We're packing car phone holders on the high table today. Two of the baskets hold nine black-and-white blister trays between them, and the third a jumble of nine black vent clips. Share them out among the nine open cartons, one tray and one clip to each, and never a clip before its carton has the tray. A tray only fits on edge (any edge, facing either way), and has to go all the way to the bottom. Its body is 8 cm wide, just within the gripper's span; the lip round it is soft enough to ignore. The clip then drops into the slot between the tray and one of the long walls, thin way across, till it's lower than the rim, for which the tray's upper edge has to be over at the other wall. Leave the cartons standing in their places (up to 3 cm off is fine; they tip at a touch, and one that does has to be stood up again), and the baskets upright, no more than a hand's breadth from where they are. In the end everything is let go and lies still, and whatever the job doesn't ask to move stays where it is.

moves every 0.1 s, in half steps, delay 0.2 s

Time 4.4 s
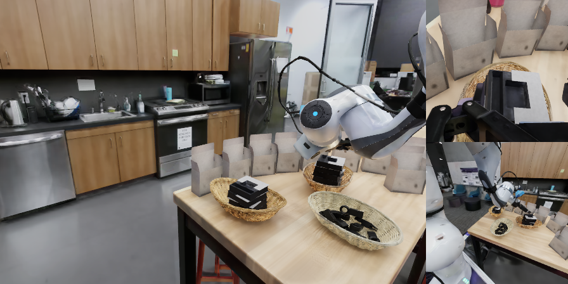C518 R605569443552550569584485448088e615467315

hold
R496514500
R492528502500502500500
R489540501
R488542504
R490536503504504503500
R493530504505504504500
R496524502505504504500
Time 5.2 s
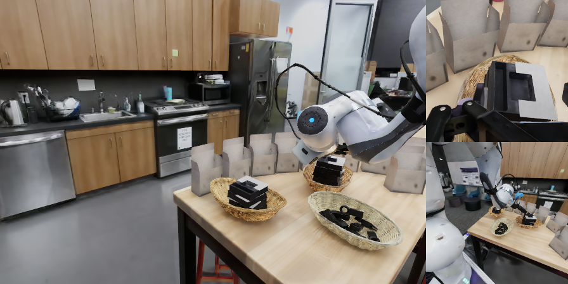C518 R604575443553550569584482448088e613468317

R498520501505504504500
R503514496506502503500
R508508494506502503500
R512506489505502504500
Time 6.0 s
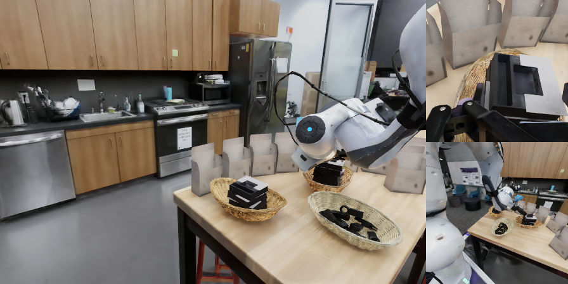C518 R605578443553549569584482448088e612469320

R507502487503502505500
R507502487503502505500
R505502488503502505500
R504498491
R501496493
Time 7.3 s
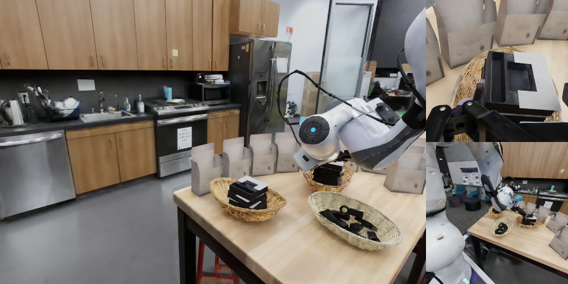C518 R606578441553550569583485447088e613469319

hold
R499508503
R498514501
R498516501
R499516503503500505500
R497516504507502510500
R500514504509502513500
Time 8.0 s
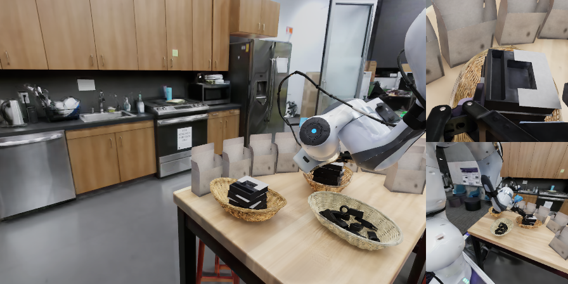C518 R606579441552550570584487447088e613469319

R500514504510502515500
R500514504508502514500
R502514504508502514500
R502510504506502511500
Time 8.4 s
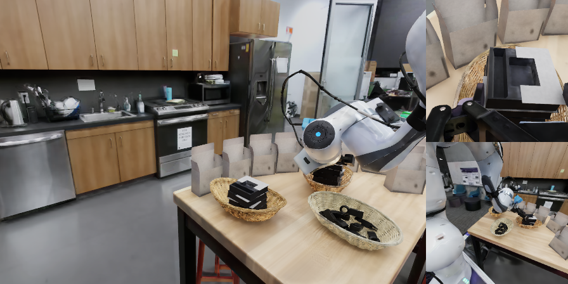C518 R605581441549550572584495446088e613469319

R504508503503500505500
R504506503
R505504504
R505502504
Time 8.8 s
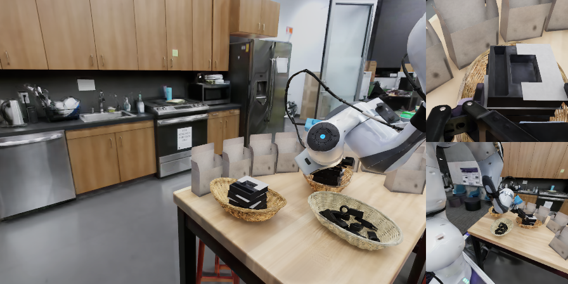C518 R605582441547550573584499446088e613469319

R505502504
R503502505
R502502504
R499502503
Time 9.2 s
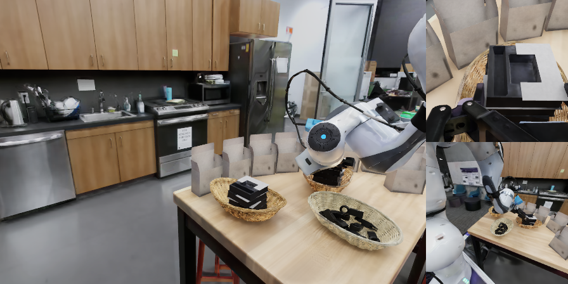C518 R606582441547550573584500446088e613469319

R497502504
R495502503
R495502503
R497500504
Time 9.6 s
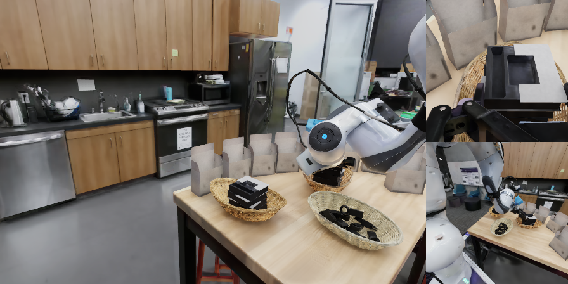C518 R606582441547550573584500446088e613469319

R499500503
hold
hold
hold
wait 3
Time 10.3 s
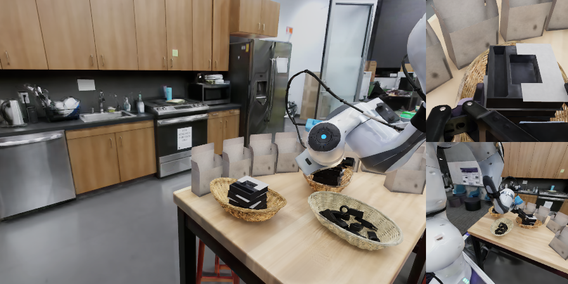C518 R606582442547550573584500446088e613469320

R500500500500502500474
R500500500500502500474
R500500500500502500477
R502500499500502500486
R502502499500502500490
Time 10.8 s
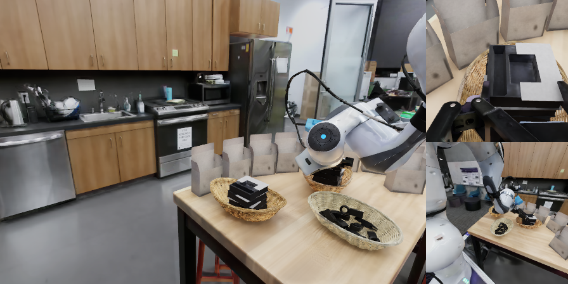C518 R605582442547550573584500446072e613469320

R502500499500502500490
R502500499500502500490
hold
hold
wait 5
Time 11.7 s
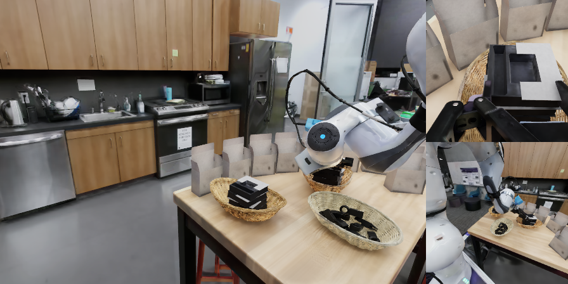C518 R606582442547550573584500445072e613469320

hold
R499494498
R499486498
R510468497500500504490
R519448497499500507490
R543422495500504518490
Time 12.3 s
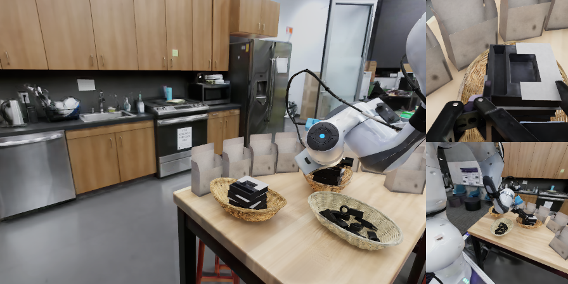C518 R606582442548550572583501444072e614468319

R562402492499504528490
R584392487501510540490
R596392480501514549490
R595404474504518554490
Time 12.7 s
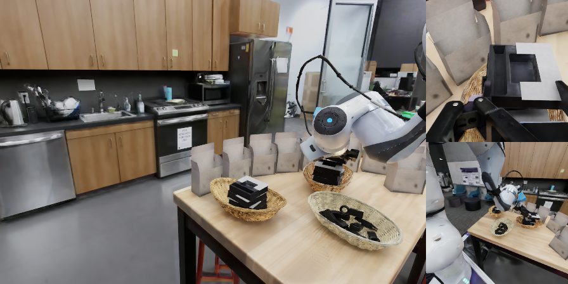C518 R613571444546555570579512439072e618467313

R586416470508522557490
R573432470511528560490
R562444471514532560490
R555450475514534560490
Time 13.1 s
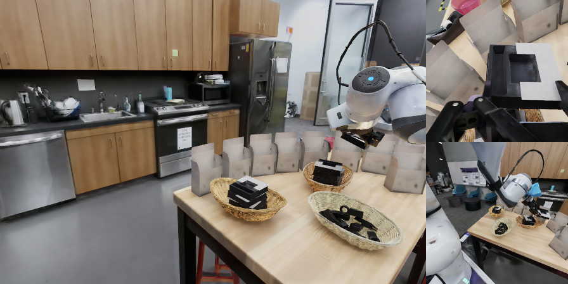C518 R628558443540564566561535429072e625464302

R554452478514536560490
R553452481514538560490
R554450482514540560490
R554450482515540558490
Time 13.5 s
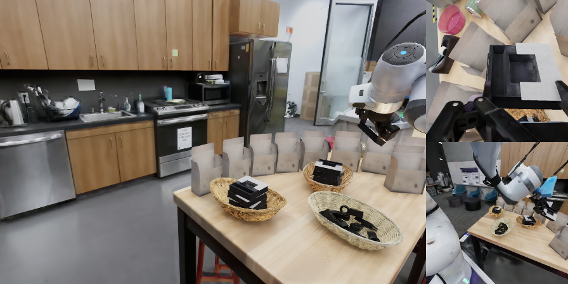C518 R639550441533572562524557421072e629464296

R552448483514540556490
R552446486514540556490
R552446491511542555490
R553452492510544553490
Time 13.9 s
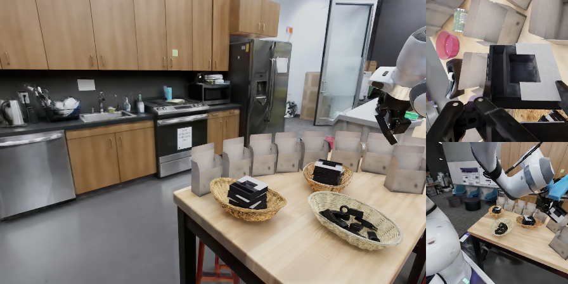C518 R648545440527576559490563423072e632464292

R551462493508548553490
R546478493507550551490
R543492495507554551490
R541510496509556550490
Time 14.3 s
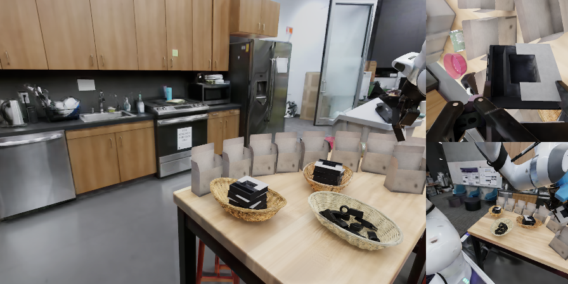C518 R656540439520580556454558433072e635465290

R540522499509556550490
R541532501508558548490
R540538503507558546490
R540538508507560546490
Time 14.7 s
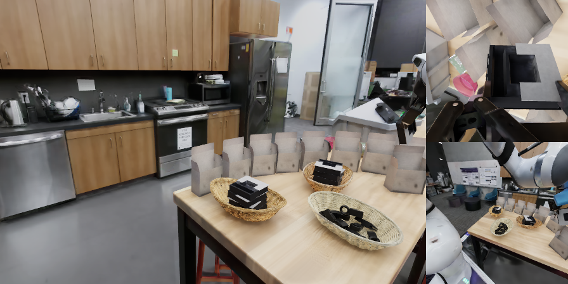C518 R662544437514583553423543453072e635465291

R541538510507560544490
R545536512507560542490
R546534514508560541490
R542528514507554535490
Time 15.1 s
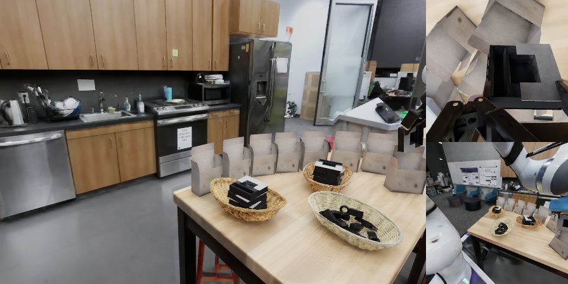C518 R667551436509586550404521481072e635465295

R540522515506546528490
R533512514506536520490
R528506514506526515490
R521498514506516508490
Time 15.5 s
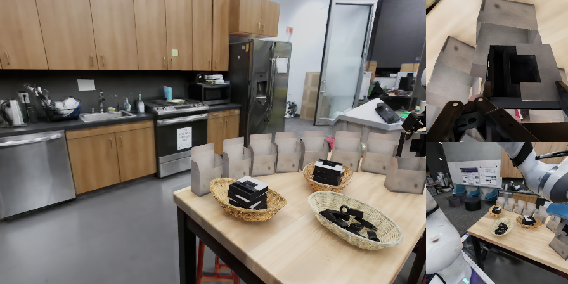C518 R672557436506587548400504506072e634465300

R518492513505510502490
R516490512504506500490
R513488511505502497490
R512488510
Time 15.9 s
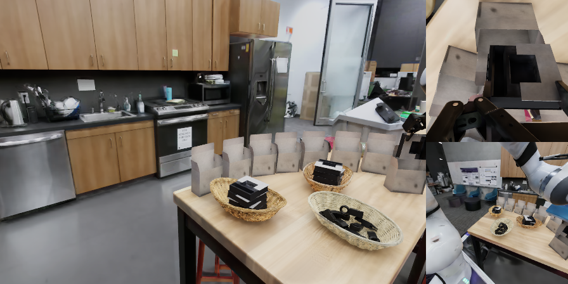C518 R673558436505588548401499513072e634465301

R514490509
R513492507
R509494504
R505498502
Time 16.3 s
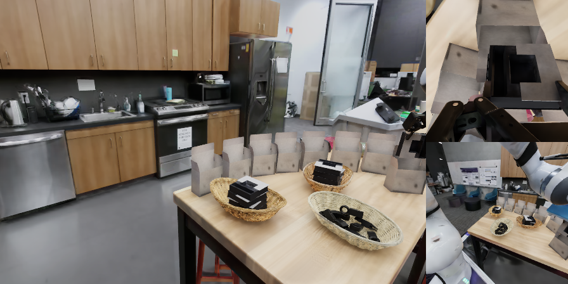C518 R674557437506587549401499513072e634465302

hold
hold
hold
R504510507496500497490
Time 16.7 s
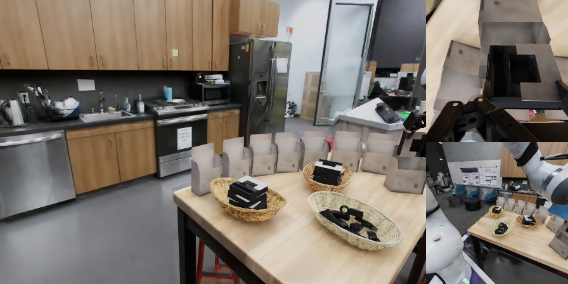C518 R674557438507586550401500514072e634465302

R503520514
R506536520494502497490
R505550522494502497490
R503558519
R502560512
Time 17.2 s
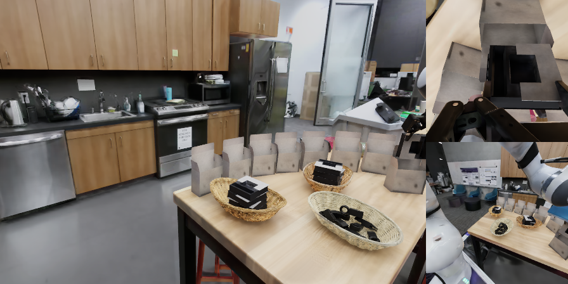C518 R675560439508587548401501514072e632465306

R503558505
R504554500
R503552494
R501552488
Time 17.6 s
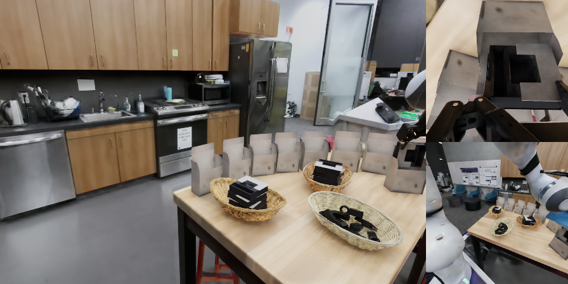C518 R675569441509588547401503515072e629467313

R501550486
R503546485
R502534487
R502528487
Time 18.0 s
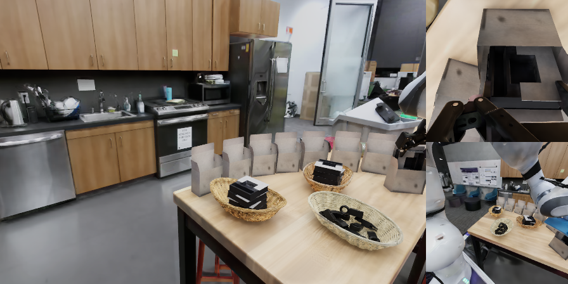C518 R676576440510588546401503515072e627468318

R501524488
R501524488
R499522489
R497520486
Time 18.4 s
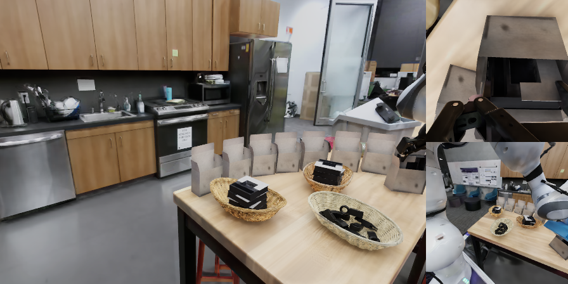C518 R677579440510588546401503515072e626468320

R495520482
R495518482
R494514480
R492512481
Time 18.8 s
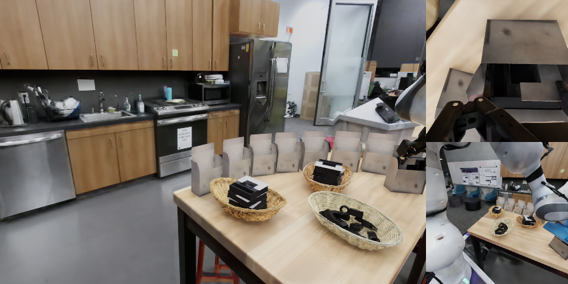C518 R677581439510588546401503515072e625469321

R493510483
R492508486
R493506488
R493504488
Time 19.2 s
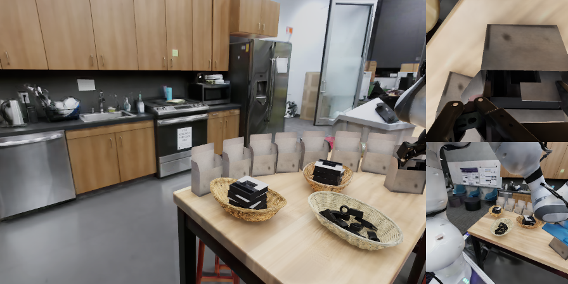C518 R677582438510588546401504515072e625469321

R494504489
R494502489
R495498491
R494496494
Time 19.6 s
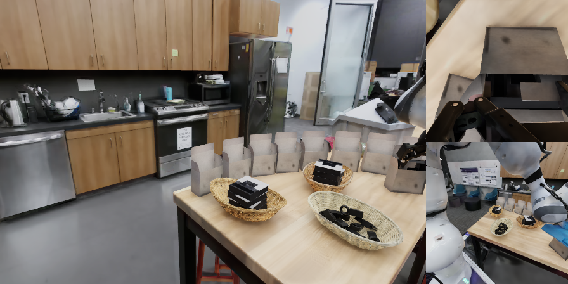C518 R676583437510588546401503515072e625469321

R495494496
R496496497
hold
hold
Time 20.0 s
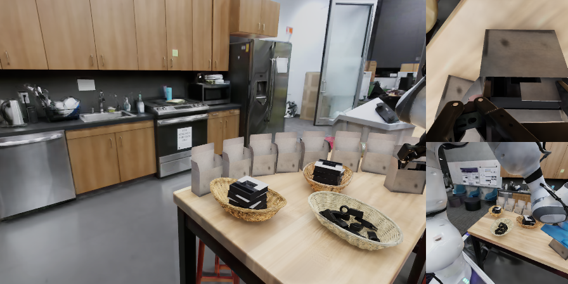C518 R676582437509588547401502515072e626468320

hold
hold
hold
R501502502500500500514
R501502502500500500510
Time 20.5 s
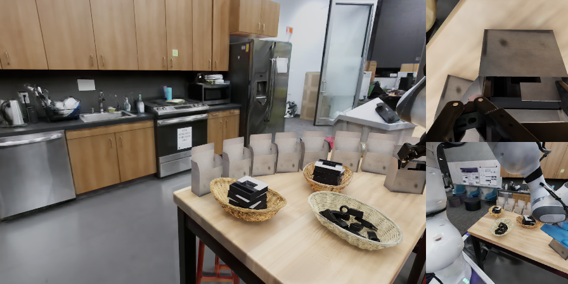C518 R676582436509588547401502514072e626468320

R501502502500500500510
hold
hold
hold
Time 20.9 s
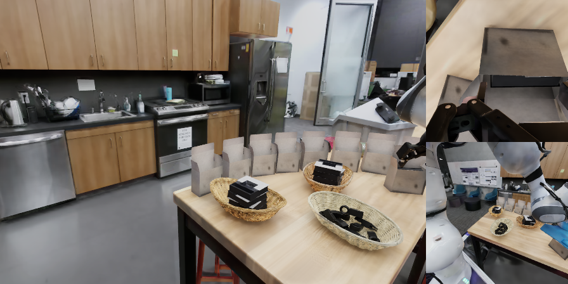C518 R676582436508588547401502514082e626468320

hold
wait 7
R502498504
R502498504
R502498504
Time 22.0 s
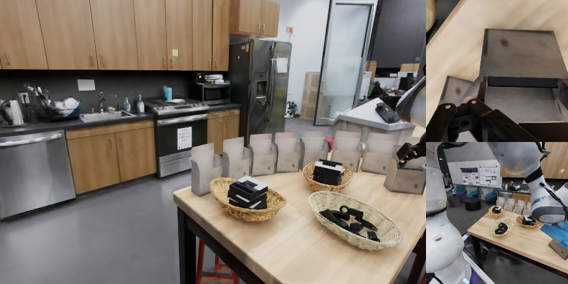C518 R676582437508588547401502514082e626468320

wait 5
R499492494
R497484490
R493468479
R487454466498500501500
R461446448495500503460
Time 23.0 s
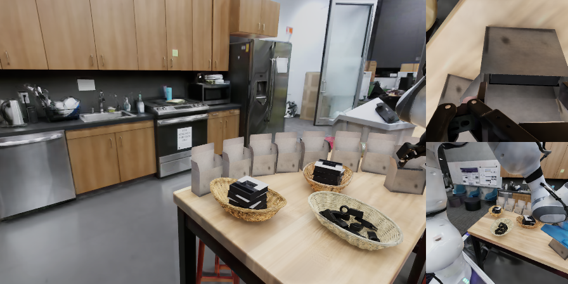C518 R676582437509588547401503513082e627468318

R435448430489500506460
R401460417482498509460
R378468411478498510467
R354484410472496506476
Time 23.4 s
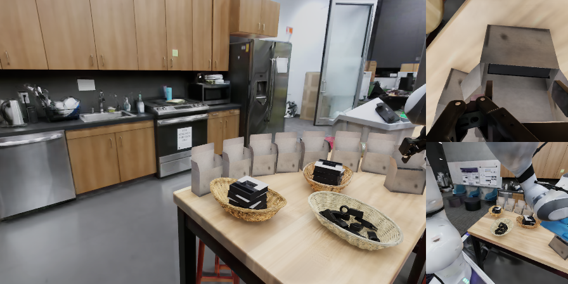C518 R671575432510590542401506512059e630466309

R343498409466496505486
R341508410462494502500
R345514413462494500500
R350516415462496500500
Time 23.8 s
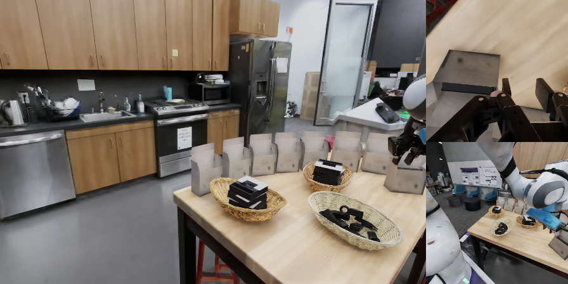C518 R648574422505596528400504506035e631464299

R351516416461496498500
R352512418461496498500
R350510424462496500500
R353508429462496502500
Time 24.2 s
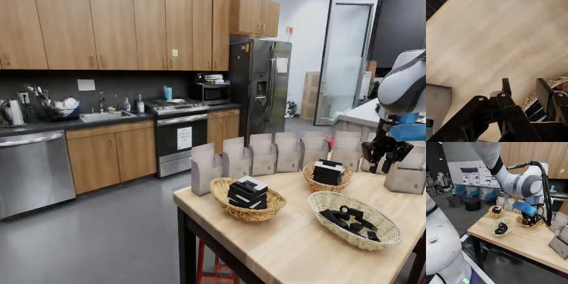C518 R624577411503600508400504499035e628464297

R358510433462498502500
R379512444466500500500
R396512454470500498500
R427510466476502497500
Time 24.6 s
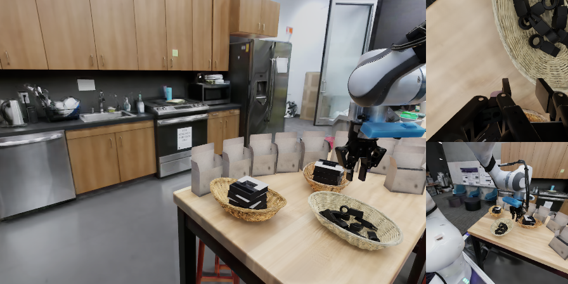C518 R598579400500599489400499492035e624464301

R448508475482504496500
R474504485488506495500
R492500489490508494500
R500496491494508494500
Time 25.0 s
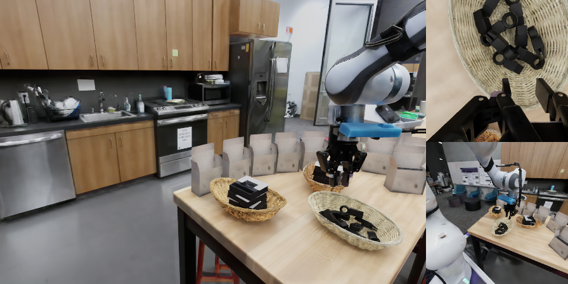C518 R590580397500598482401498489035e622464305

R502496492494508494500
R502496490495508496500
R503496489495508496500
R502498492497506495500
